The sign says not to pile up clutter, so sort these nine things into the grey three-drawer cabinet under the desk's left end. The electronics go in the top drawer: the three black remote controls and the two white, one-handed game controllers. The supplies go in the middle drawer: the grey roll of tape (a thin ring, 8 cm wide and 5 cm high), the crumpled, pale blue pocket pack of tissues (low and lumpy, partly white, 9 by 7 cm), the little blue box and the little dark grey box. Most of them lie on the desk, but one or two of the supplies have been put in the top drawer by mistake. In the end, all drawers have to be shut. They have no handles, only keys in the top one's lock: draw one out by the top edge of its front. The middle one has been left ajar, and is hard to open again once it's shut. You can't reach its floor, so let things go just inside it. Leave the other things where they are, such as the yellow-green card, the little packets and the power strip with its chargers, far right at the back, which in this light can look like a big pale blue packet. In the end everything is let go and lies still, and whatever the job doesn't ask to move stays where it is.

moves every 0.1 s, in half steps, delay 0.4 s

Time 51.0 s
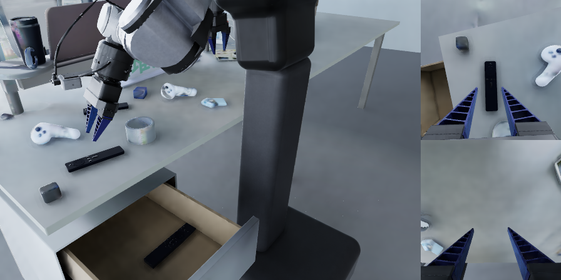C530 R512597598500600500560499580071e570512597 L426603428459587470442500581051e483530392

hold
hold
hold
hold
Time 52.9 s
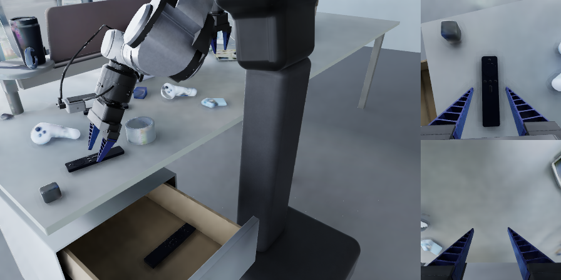C530 R513597599500600500560500580071e571511597 L426618428460586470441500581069e484535395

L500506500
hold
hold
hold
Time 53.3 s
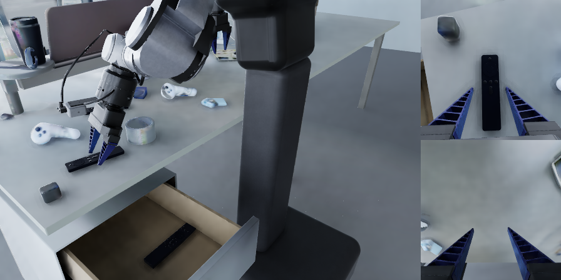C530 R513597599500600500560500580071e571511597 L426621428460587470441501581069e484536396

L498500501501500502460
L500500500501498502460
L502500499500498500460
L500500500500500500462
L498500501500500500464
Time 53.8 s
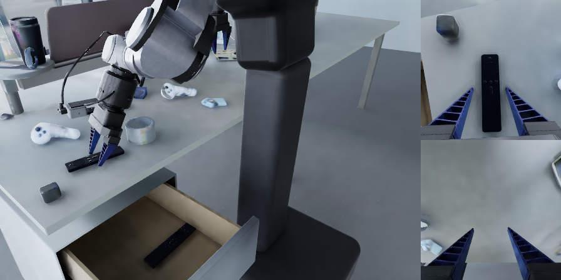C530 R513597599500600500560500580071e571511597 L426621428459586470441500581063e484536396

L500500500500500500464
L500500500500500500464
hold
hold
